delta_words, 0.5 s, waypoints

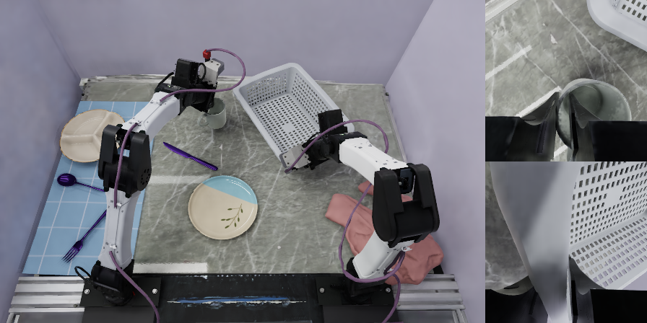R 239 880 585, -24 86 45, -42 -52 75, 18. L -94 855 745, 42 64 64, 83 1 -56, 12. Camera 961, 1 86 52, 100 -2 0

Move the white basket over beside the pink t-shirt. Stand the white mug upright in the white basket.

R right 5 up 36 near 19 tipaway 4 cw 13 tipleft 3 close 18 L down 4 tipnear 1 close 12
